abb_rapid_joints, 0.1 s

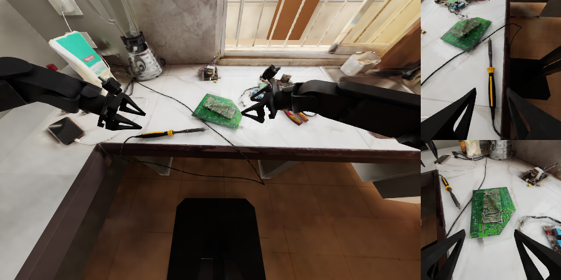R joints -62 53 79 -108 -72 6 29, 551 -108 95, 39 72 -57, 87 -50 -4, 88. L joints 87 -71 -103 94 61 -57 -14, 476 269 103, 6 -71 -70, -100 -8 -1, 55. Torso joints 60. Base. Camera 220 27 402, 51 2 -86, 1 -100 -1
T_ROB_R: MoveAbsJ [-62.4,53.1,79.5,-107.8,-72.3,6.1,28.5], vmax, fine, tool0;
T_ROB_R: g_MoveTo 87.6;
T_ROB_L: MoveAbsJ [87.1,-70.6,-102.9,94.4,61.3,-57.2,-14.1], vmax, fine, tool0;
T_ROB_L: g_MoveTo 55.3;
Set_torso [60.0];
Set_base [0.0,0.0,0.0];

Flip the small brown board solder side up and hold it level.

T_ROB_R: MoveAbsJ [-64.1,55.3,77.6,-109.9,-73.7,7.0,31.8], vmax, fine, tool0;
T_ROB_R: g_MoveTo 88.2;
T_ROB_L: MoveAbsJ [89.5,-71.7,-102.7,94.4,63.4,-59.4,-16.0], vmax, fine, tool0;
T_ROB_L: g_MoveTo 56.8;
